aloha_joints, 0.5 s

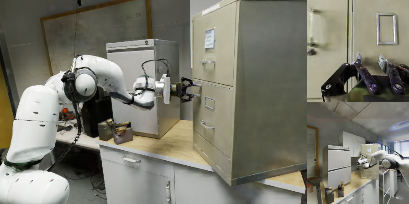R joints 15 23 -21 -89 -90 120 20, 760 -234 388, 40 -92 -6, -3 5 -100, 44. Camera -181 -571 569, 81 54 -23, 54 -84 -6
[0.258, 0.399, -0.368, -1.546, -1.570, 2.088, 0.349, 0.53]

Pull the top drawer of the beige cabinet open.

[0.332, 0.116, -0.364, -1.693, -1.587, 2.001, 0.213, 0.64]
